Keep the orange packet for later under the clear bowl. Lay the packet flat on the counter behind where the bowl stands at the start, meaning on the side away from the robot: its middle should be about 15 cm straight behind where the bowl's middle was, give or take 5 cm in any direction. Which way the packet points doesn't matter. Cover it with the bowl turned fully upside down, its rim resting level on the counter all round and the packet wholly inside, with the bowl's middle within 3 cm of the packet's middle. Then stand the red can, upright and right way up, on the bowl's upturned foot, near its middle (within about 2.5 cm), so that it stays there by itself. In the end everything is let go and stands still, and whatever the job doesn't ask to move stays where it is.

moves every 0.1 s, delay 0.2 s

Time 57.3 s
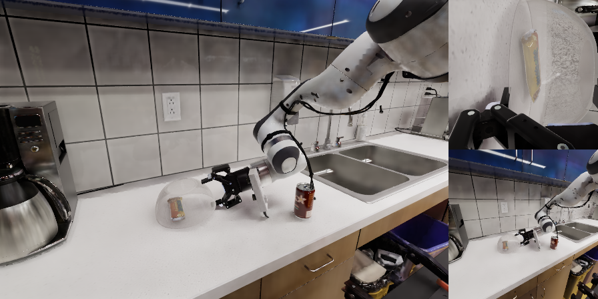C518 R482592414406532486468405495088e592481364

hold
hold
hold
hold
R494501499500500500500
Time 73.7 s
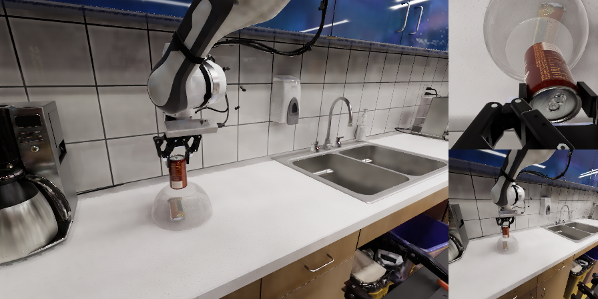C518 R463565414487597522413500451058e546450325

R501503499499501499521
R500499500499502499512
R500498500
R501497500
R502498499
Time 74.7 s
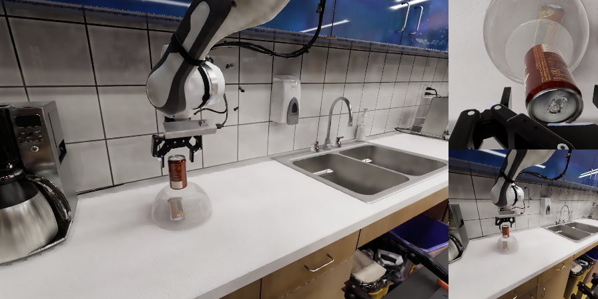C518 R463566413489597522412500452088e545450325

R504494493
R508488486
R515481474
R521475463
R523475462
R527475458
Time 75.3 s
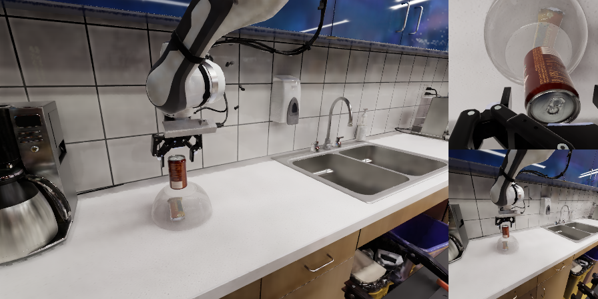C518 R463564411489597521412501452088e546448324

R528478459
R528482462
R523486469
R521489473
R518491477
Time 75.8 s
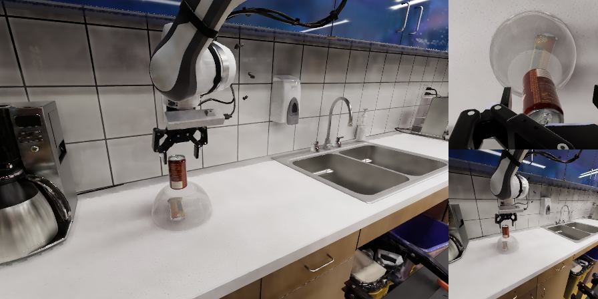C518 R470557398490597520412501452088e553438316

R517492480
R515492482
R513492484502499502500
R512492485502499502500
R511492486502499502500
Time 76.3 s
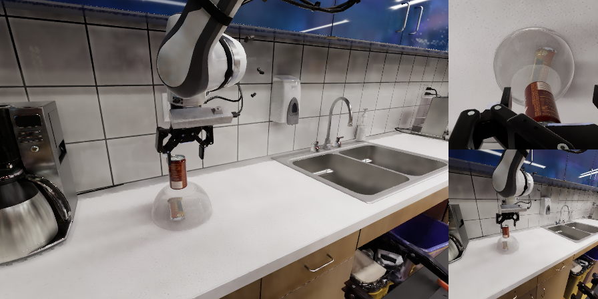C518 R474556393490597520412501452088e556434313

R511493486
R510493488
R508494491
R507494493
R506495495
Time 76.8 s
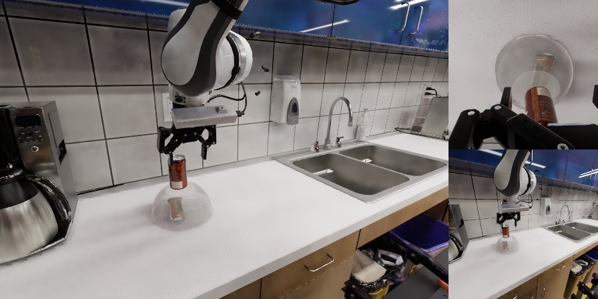C518 R476555389491597521412502452088e558432311

R505495496
R505496496
R504496496
R504496496
R503496496
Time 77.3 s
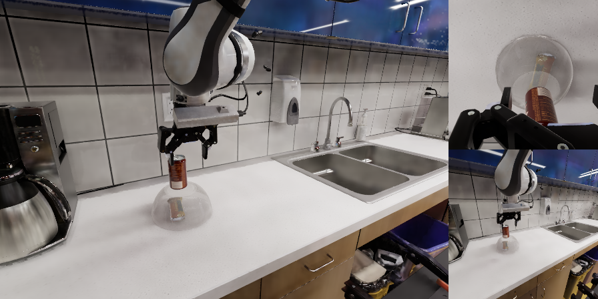C518 R476555389490597521412501452088e559431310

R502497498
hold
hold
R499502501
R499502501
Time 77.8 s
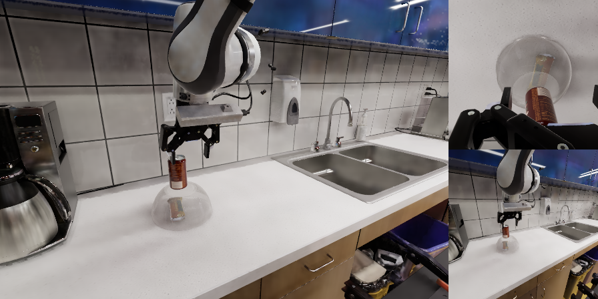C518 R477553388488597522413501452088e561430309

R499502501
R499502502
R499502502
R499502502
R499502502
R499502502
R499502502
R498501502
R498501501
R498500501
R498500501
R498499501
R498499501
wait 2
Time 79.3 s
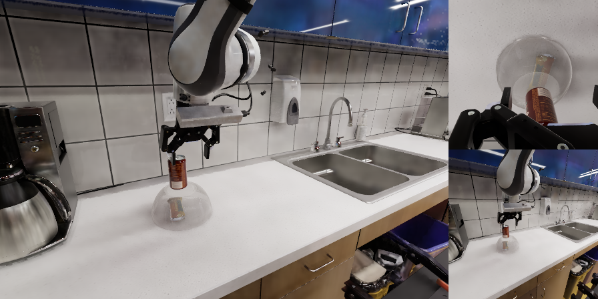C518 R477554388488597522413501451088e561430309

hold
hold
hold
hold
hold
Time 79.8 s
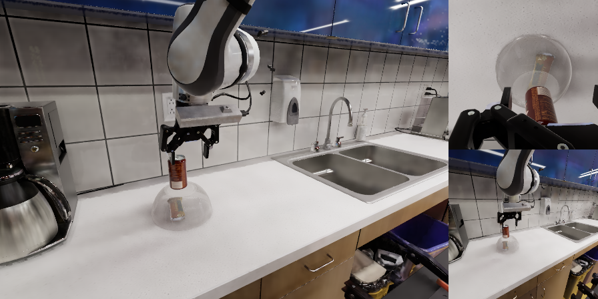C518 R477554388488597522413501451088e560430309

hold
hold
hold
hold
hold
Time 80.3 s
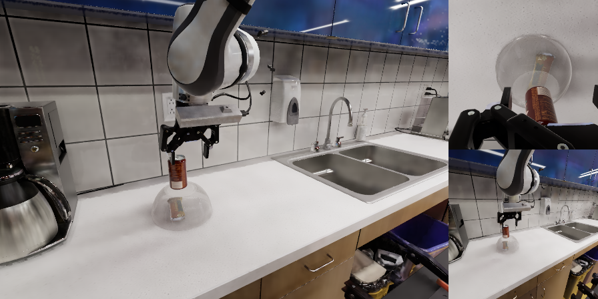C518 R477554388488597522413501451088e560430309

hold
hold
hold
hold
hold
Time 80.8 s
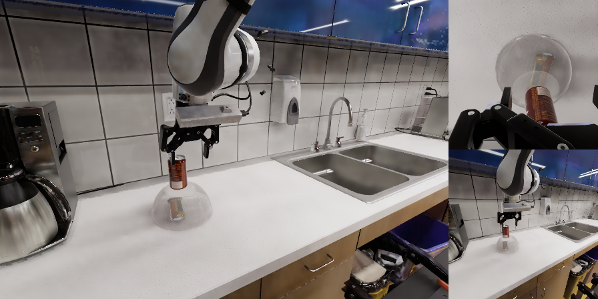C518 R477554388488597522413501451088e560430309

done
